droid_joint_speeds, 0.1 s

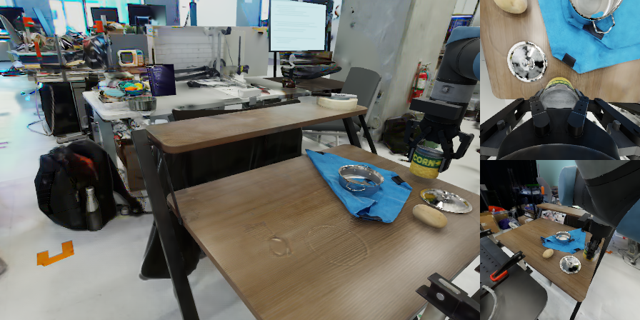R joints -219 -46 95 -139 -90 226, 595 -304 50, 0 0 -100, 99 10 0, 61. Camera 275 434 340, 77 -47 -43, -50 -86 4

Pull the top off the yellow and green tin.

[0.00, 0.03, 0.00, -0.03, 0.00, 0.00, 0.74]
